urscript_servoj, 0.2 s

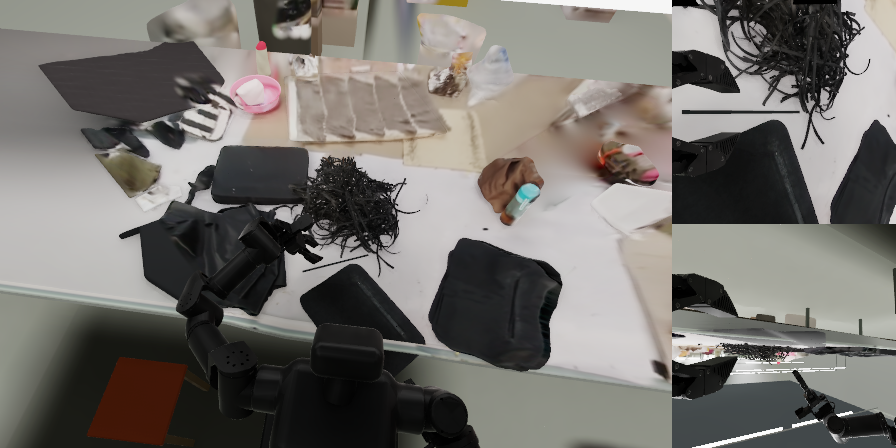R joints 71 -27 -8 -107 88 -15 -51, 129 -239 19, 87 49 -11, 8 7 99, 55. L joints -56 44 -48 -100 20 61 -56, 540 126 136, 22 -52 -82, -92 -39 0, 55. Camera -130 16 1361, 55 4 -83, 11 -99 3
servoj([1.2387, -0.4690, -0.1396, -1.8680, 1.5340, -0.2545, -0.8860]) # right
rq_move(125) # right
servoj([-0.9809, 0.7740, -0.8316, -1.7386, 0.3567, 1.0699, -0.9849]) # left
rq_move(124) # left

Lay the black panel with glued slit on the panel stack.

servoj([1.2193, -0.4752, -0.1313, -1.8450, 1.5351, -0.2620, -0.8932]) # right
rq_move(128) # right
rq_move(128) # left
